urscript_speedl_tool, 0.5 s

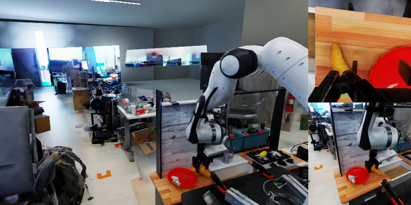R 281 632 902, 0 100 -1, -89 -1 -45, 67. Camera 691, 0 24 97, 100 0 0

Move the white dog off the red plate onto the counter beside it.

speedl(in_tool([-0.030, 0.205, -0.008, 0.00, 0.00, 0.36]), a=5)
rq_move(39)
